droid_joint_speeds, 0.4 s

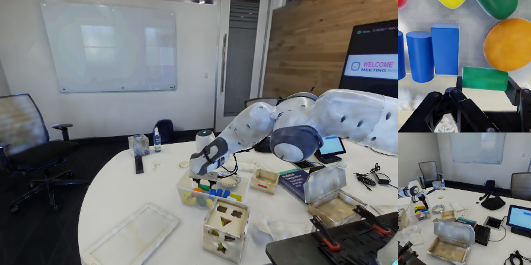R joints 46 79 -28 -66 29 144 46, 682 312 32, 17 -9 -98, 49 87 0, 61. Camera -148 615 679, 89 -28 -36, -30 -96 2

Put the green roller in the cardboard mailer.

[0.23, -0.56, -0.13, -0.60, -0.01, -0.01, -0.11, 0.77]
